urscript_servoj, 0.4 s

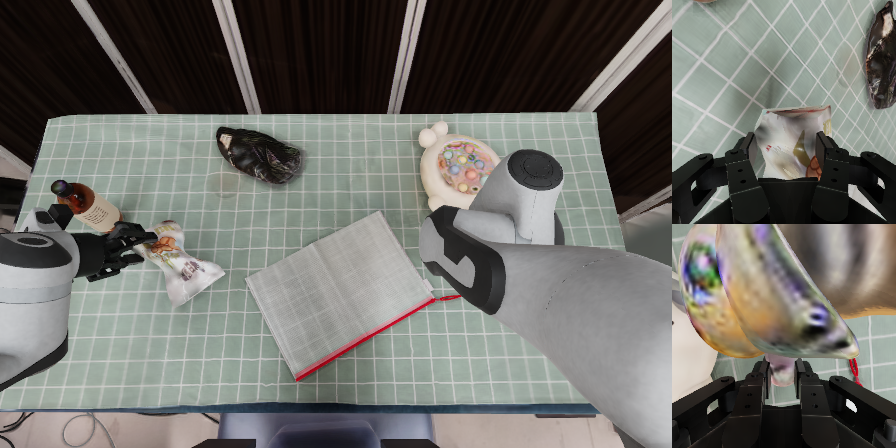R joints 16 13 -23 -138 3 150 43, 493 -326 88, -1 -6 -100, -99 12 0, 20. L joints 16 7 0 -144 -66 148 -12, 482 334 108, 35 -40 -85, 56 -64 53, 50. Camera 251 -48 872, 35 0 -94, 0 -100 0
servoj([0.2797, 0.2302, -0.3990, -2.4011, 0.0531, 2.6137, 0.7507]) # right
rq_move(196) # right
servoj([0.2822, 0.1286, 0.0038, -2.5064, -1.1539, 2.5833, -0.2014]) # left
rq_move(104) # left

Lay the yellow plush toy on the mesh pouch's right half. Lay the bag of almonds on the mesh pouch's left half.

servoj([0.2788, 0.2442, -0.3976, -2.3925, 0.0547, 2.6165, 0.7504]) # right
rq_move(255) # right
servoj([0.2436, 0.1219, -0.0215, -2.5267, -1.1787, 2.6110, -0.1964]) # left
rq_move(223) # left
